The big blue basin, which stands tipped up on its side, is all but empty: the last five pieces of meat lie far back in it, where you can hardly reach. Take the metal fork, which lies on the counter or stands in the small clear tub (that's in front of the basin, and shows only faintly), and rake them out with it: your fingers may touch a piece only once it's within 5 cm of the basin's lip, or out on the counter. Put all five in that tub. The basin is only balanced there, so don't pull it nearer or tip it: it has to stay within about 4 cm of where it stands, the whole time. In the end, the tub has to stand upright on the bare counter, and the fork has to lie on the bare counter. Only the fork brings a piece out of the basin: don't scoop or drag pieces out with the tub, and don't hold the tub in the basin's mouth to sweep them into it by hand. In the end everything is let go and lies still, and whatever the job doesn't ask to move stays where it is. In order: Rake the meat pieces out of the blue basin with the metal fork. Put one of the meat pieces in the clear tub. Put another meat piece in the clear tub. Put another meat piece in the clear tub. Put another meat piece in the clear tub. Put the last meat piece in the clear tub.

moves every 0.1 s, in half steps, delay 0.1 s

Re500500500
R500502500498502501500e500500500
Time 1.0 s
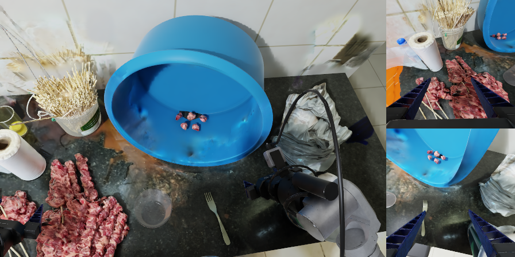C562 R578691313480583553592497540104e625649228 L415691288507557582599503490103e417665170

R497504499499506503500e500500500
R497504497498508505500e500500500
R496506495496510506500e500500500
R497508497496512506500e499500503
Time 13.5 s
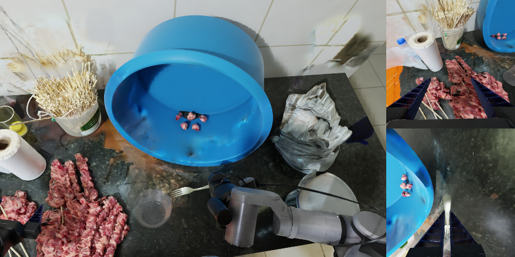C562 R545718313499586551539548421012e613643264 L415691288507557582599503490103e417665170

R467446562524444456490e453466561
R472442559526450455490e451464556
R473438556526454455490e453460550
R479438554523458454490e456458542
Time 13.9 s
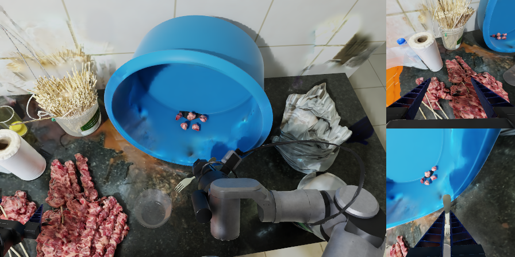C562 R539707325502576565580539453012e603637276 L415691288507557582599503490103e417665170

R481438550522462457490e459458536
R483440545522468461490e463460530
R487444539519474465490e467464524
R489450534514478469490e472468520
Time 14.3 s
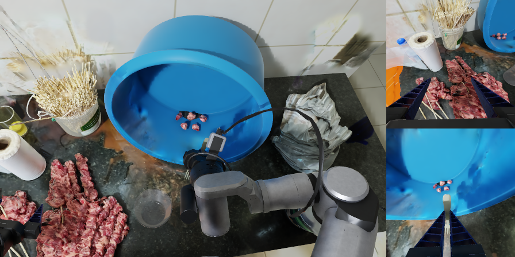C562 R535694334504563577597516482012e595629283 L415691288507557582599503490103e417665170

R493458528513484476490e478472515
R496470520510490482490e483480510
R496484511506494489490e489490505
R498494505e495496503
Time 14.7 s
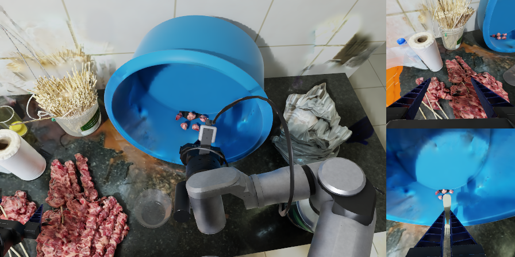C562 R533687339505556583600501493012e591624286 L415691288507557582599503490103e417665170

hold
hold
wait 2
R498498510503500501490e498504501
R490498531508502503490e490514502
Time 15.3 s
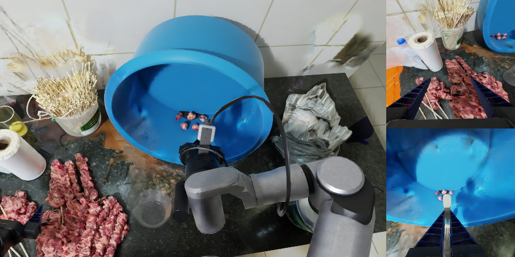C562 R533686340505555583600500493012e589624286 L415691288507557582599503490103e417665170

R481500555515504504490e480532505
R478502576521508503490e469548505
R484506589526510504490e463558502
R493508591527512501490e461564496
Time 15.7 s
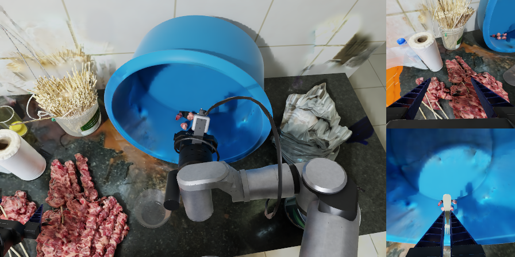C562 R528685355507540591599505490012e584632286 L415691288507557582599503490103e417665170

R506512585527514496490e458570491
R512516574527512492490e458570486
R520524559523512487490e459566482
R526528543520512486490e461560478
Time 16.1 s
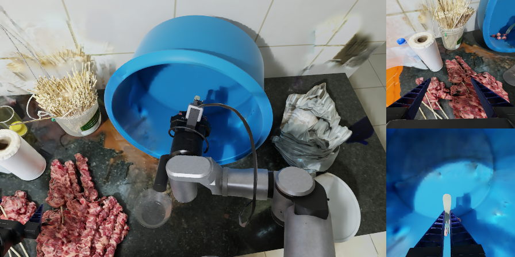C562 R529686370515523596599503484012e576644285 L415691288507557582599503490103e417665170

R527526529516510486490e467550480
R523524516509508487490e475538483
R515516509506506493490e483522488
R506510504e493510494
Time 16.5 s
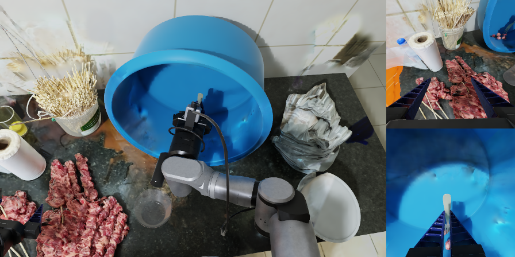C562 R533691376523510597597496478012e570653281 L415691288507557582599503490103e417665170

R503504501
hold
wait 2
R501514497
R499524498
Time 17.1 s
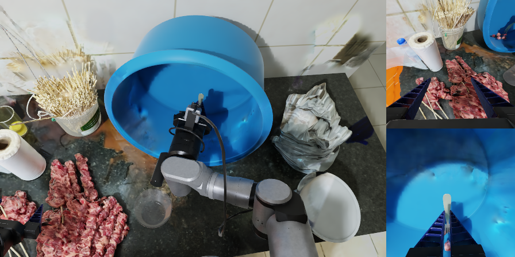C562 R533691376523509597597496477012e569655281 L415691288507557582599503490103e417665170

R500532496
R501524497
R499516487496500500490
R494510477492500502490
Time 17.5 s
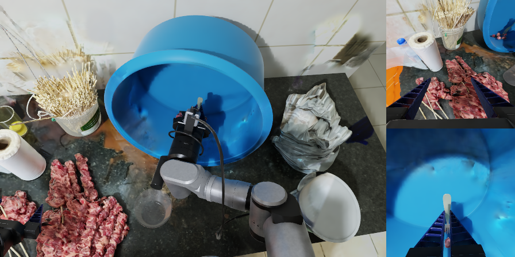C562 R533696375523510597597496477012e568656280 L415691288507557582599503490103e417665170

R497506479492500502490
R497500479492502502490
R495496476492502502490
R490496474491500504490
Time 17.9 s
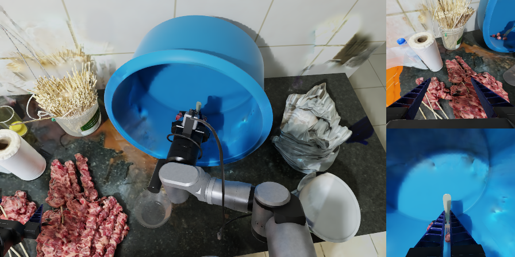C562 R531697370523516596597495477012e569656280 L415691288507557582599503490103e417665170

R496498482493502503490
R493496481495502503490
R491496476492502502490
R489496472490500502490
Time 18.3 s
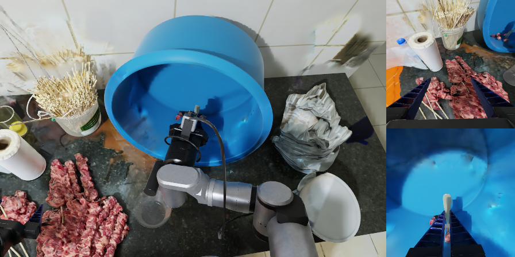C562 R530696366524522595597495476012e570656280 L415691288507557582599503490103e417665170

R493496481493500503490
R494496483493502503490
R494496477492502502490
R490494474493500503490
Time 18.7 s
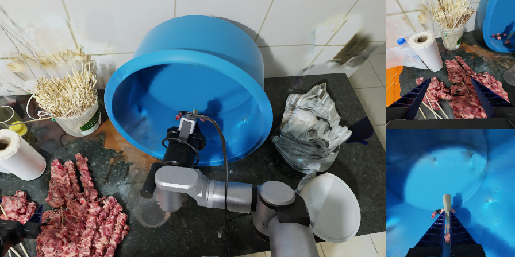C562 R528696361524528593597495476012e571655280 L415691288507557582599503490103e417665170

R492496482495500503490
R496498482492502502490
R494498477490502502490
R489494476493500503490e501510493
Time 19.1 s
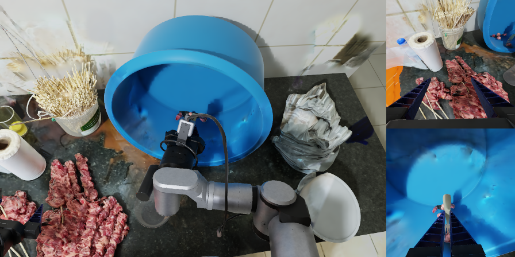C562 R527696357525534591597495475012e571655280 L415691288507557582599503490103e417665170

R490496478495500503490e501512493
R494500478493500503490
R494496483491500504490
R498492486493500503490
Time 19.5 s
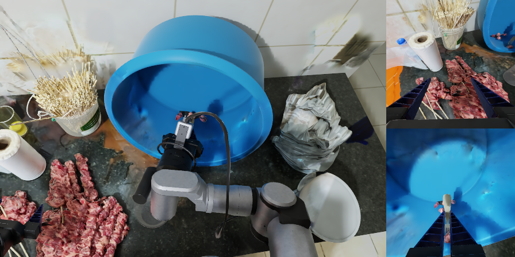C562 R525695352524540589597496476012e571656279 L415691288507557582599503490103e417665170

R497492488494500501490
R498494490494500501490
R497482499
R501474506
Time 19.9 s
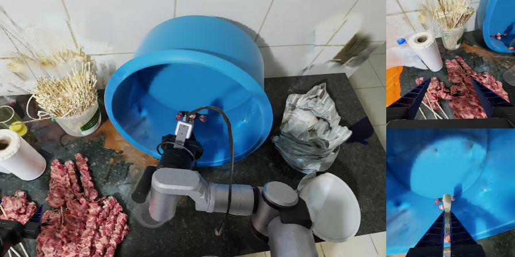C562 R525694350523543587597496476012e571655280 L415691288507557582599503490103e417665170

R502468510
R502470508
R503480505
R503492503e498506496
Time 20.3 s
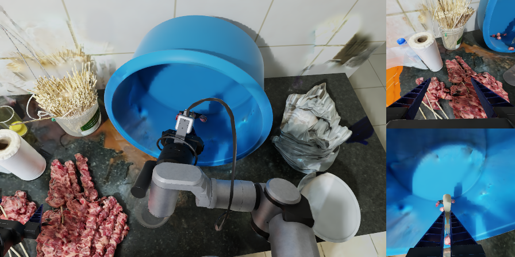C562 R524688351523544587597496476012e571653281 L415691288507557582599503490103e417665170

Re498508496
R499504498
hold
hold
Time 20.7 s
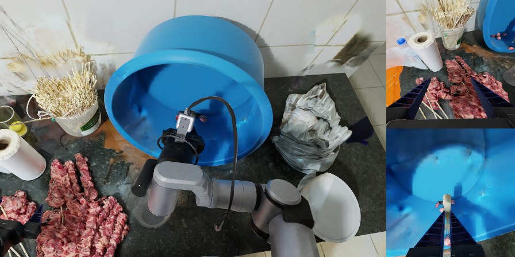C562 R525688352523543587597496476012e571654281 L415691288507557582599503490103e417665170

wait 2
R499500507503502501490e495504498
R496500530511504504490e489510494
R495500555519506507490e481518491
R498504572524506504490e474522486
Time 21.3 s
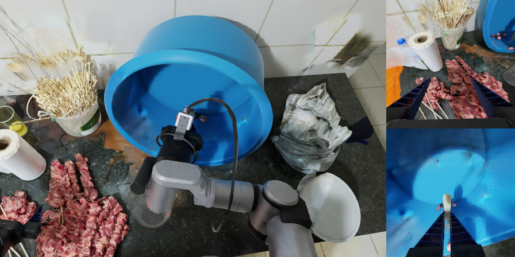C562 R524687358524537590597501474012e568656280 L415691288507557582599503490103e417665170

R500508577529504500490e468526484
R505514573528502494490e467528480
R503520560522498490490e467526480
R504524547516496488490e471522480
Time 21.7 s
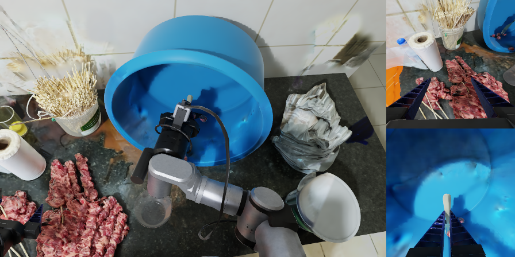C562 R522688371524519595597504474012e563660277 L415691288507557582599503490103e417665170

R503524531512496488490e477518484
R503518516507498490490e486510489
R503508505e496504495
hold
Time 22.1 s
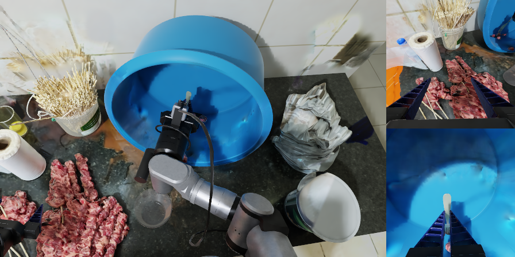C562 R522691377523510597597499477012e558664274 L415691288507557582599503490103e417665170

hold
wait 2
R499514498
R499524498
R501532497
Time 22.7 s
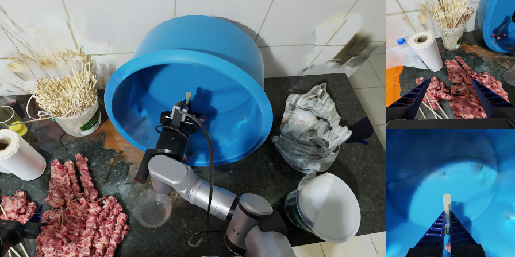C562 R522694377523510597597500477012e557664273 L415691288507557582599503490103e417665170

R501518497
R499514487496502500490
R497512479494504501490
R495510485
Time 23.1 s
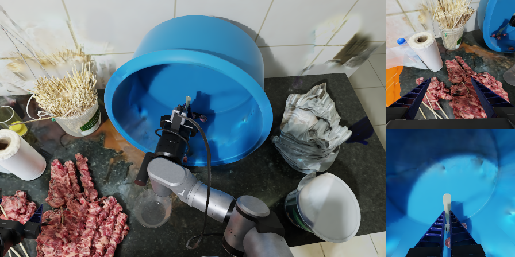C562 R522697375524511596597499476012e556665273 L415691288507557582599503490103e417665170

R497502484496502502490e503494507
R498496477495506503490e506492508
R493488475495504503490
R492492484
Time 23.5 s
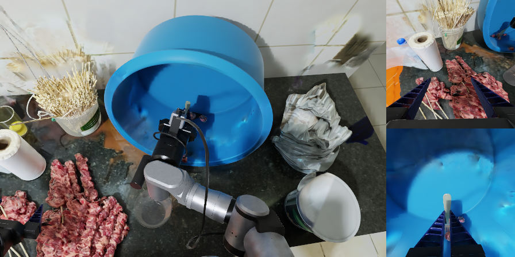C562 R521697370527516595596499473012e556665273 L415691288507557582599503490103e417665170

R499496483497504503490
R502496475495508503490
R493494470494506505490
R494496483e502492508
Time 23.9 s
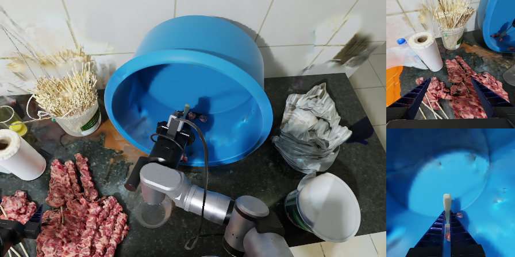C562 R521697367530519594595501470012e556665273 L415691288507557582599503490103e417665170

R496498482497502503490e502492508
R497490479496504502490
R494492472493506503490
R494494483497504503490
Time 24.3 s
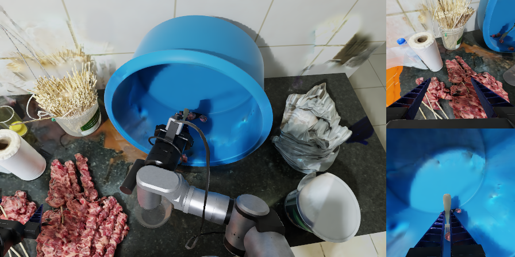C562 R521696362532523592594502467012e556664273 L415691288507557582599503490103e417665170

R494494483497502503490
R495494476495504504490
R494494472494504505490
R496496482
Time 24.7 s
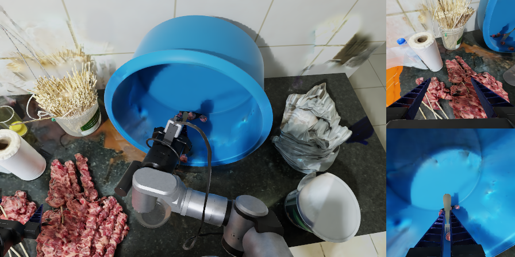C562 R520695358534527590593504464012e555665273 L415691288507557582599503490103e417665170

R496496482497502503490
R497496475495502504490
R493496470494500505490
R496498482
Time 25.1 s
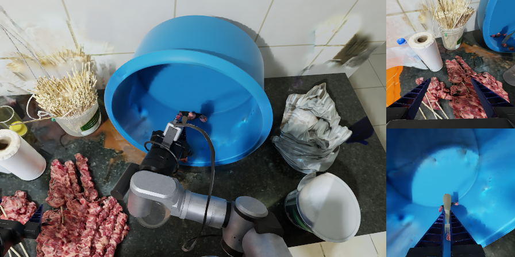C562 R519694353534530589593505463012e555665272 L415691288507557582599503490103e417665170

R499498483495500504490
R500496476494500505490
R496494473495500504490
R499496483
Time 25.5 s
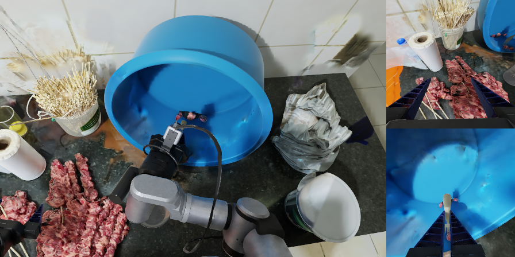C562 R518693348533535588592507462012e556666271 L415691288507557582599503490103e417665170

R497498484497500503490
R496498478495500504490
R495496476494498505490e501514484
R496496478495498504490e499516483
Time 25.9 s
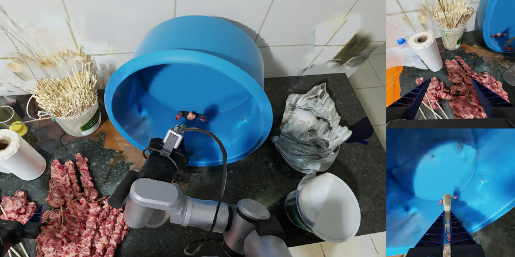C562 R517693345532538587592508462012e557667271 L415691288507557582599503490103e417665170

R497496479495500504490
R497494484495500503490
R496492486
R499492487497500503490
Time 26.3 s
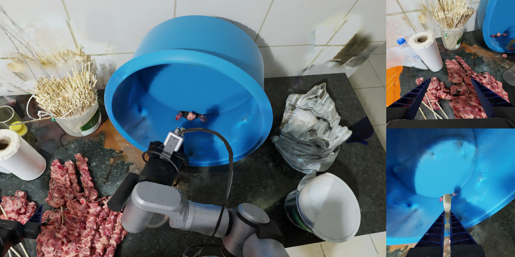C562 R517692341531541586592509463012e556669268 L415691288507557582599503490103e417665170

R499496487
R501486493
R500476496
R499472498
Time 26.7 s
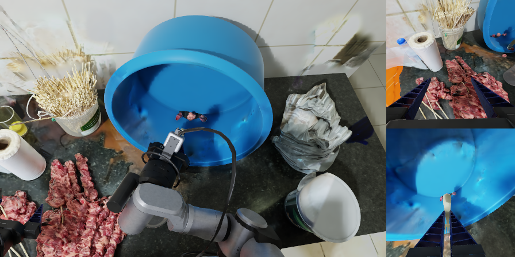C562 R516689339530542585592510463012e555671266 L415691288507557582599503490103e417665170

R499476498
R502488499
hold
hold
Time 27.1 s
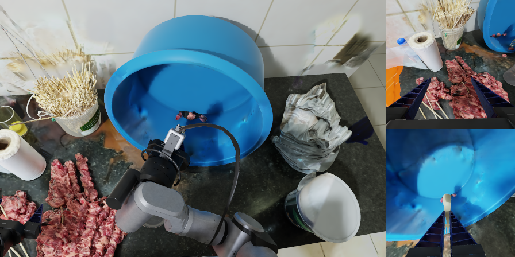C562 R516686339530543585592510462012e553672264 L415691288507557582599503490103e417665170

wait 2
R500500504e501498502
R499500522504498500490e504496505
R497498546513496499490e511494510
R499498564518494496490e516492515
R497500579522492494490e518490516
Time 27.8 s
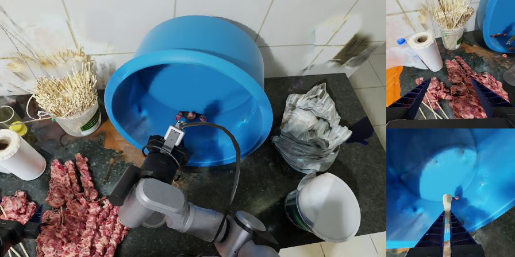C562 R516685346528538588593512465012e554672265 L415691288507557582599503490103e417665170

R500502586523490494490e520486519
R502506590523486494490e524486520
R507510592521484493490e524484520
R512516589518484492490e523482520
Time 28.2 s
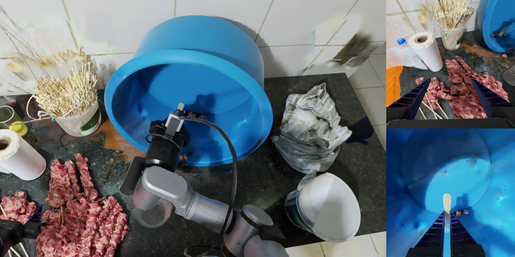C562 R515686364520521596596515476012e559669269 L415691288507557582599503490103e417665170

R518518582515484493490e523482520
R522520571510486493490e522482519
R524520562507488492490e518484516
R523518551504488494490e517486512
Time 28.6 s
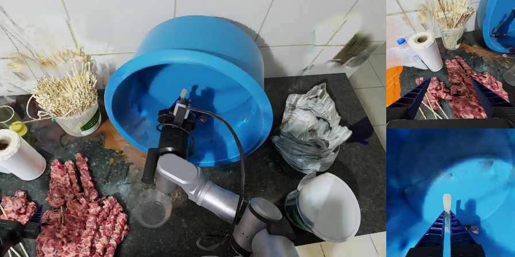C562 R518690380510511599599513489012e563666272 L415691288507557582599503490103e417665170

R521516536503492497490e515490509
R515508522501496497490e507494506
R504502509e503498503
R504498505
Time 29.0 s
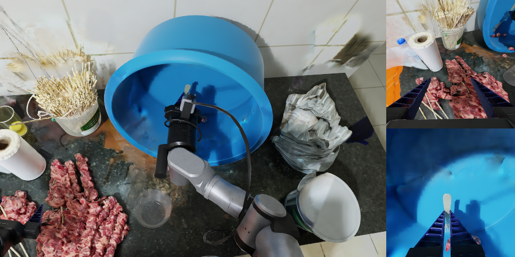C562 R521693386505510599599511494012e565664274 L415691288507557582599503490103e417665170

hold
hold
hold
hold
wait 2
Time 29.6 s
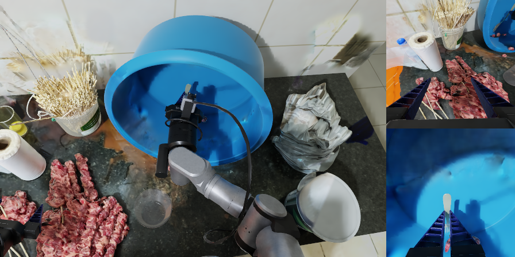C562 R521693386505510599599510494012e565664274 L415691288507557582599503490103e417665170

hold
R499510498
R499522498
R496532495
R497526495
R497518484497504499490
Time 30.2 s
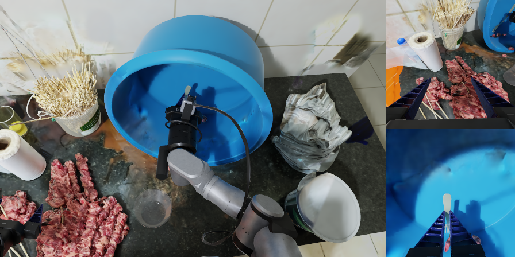C562 R522697386505510599599511494012e563665273 L415691288507557582599503490103e417665170

R495512474494508501490
R491510476494506501490
R492500477494508501490
R494498472493510499490
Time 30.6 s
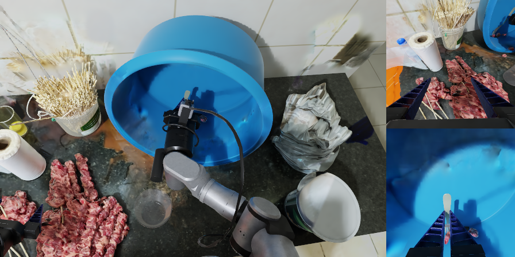C562 R521698382510513599599510489012e562666272 L415691288507557582599503490103e417665170

R490496469494510501490
R494500477495508503490e494494505
R494498477495508503490e493492508
R493490475494510501490
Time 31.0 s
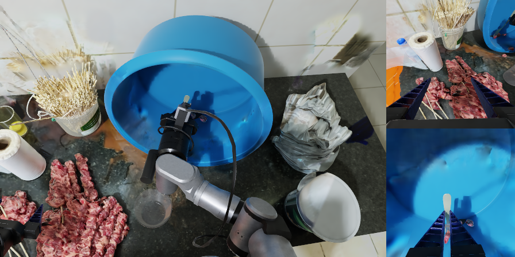C562 R521698377518518597598509480012e560666272 L415691288507557582599503490103e417665170

R490494469492510502490
R490494478495506503490
R493496479495508503490
R495496474495510503490
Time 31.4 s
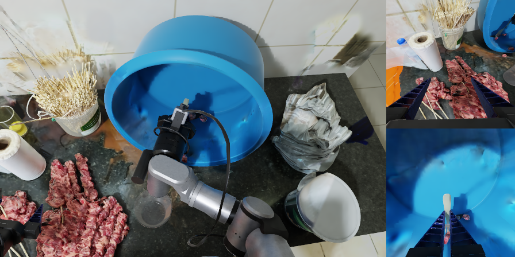C562 R520697372523523595596509474012e558665272 L415691288507557582599503490103e417665170

R490494469493510503490
R494496478495508503490e490486511
R491494480495506504490e495486513
R495490476496506502490
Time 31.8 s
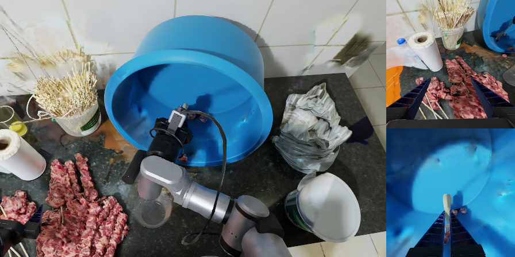C562 R519697367529528591594510467012e555665273 L415691288507557582599503490103e417665170

R493494470495506503490
R492498477495504504490
R492498477495502504490
R494498472494500505490
